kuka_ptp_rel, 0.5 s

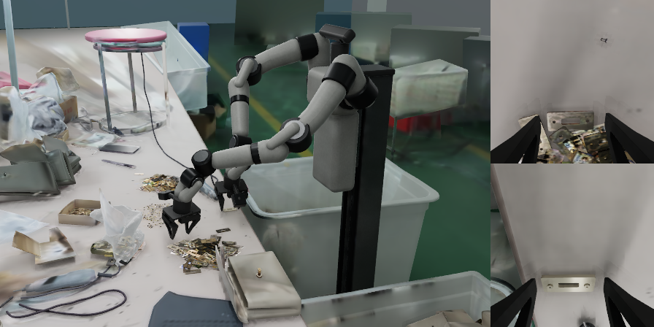R joints -79 1 -112 -77 60 53 -18, 356 -52 18, 0 -22 -97, 100 -4 0, 58. L joints -45 11 -43 -56 -17 39 -63, 574 108 30, 6 -19 -98, -95 -32 0, 55. Camera 914 1637 828, -32 -88 -34, -94 34 0

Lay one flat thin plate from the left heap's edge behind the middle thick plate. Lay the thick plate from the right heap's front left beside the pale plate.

R: PTP_REL {A1 -5.21, A2 3.98, A3 -1.53, A4 -0.43, A5 -3.96, A6 -5.11, A7 -6.72}
R: GRIP(58.2)
L: GRIP(54.7)
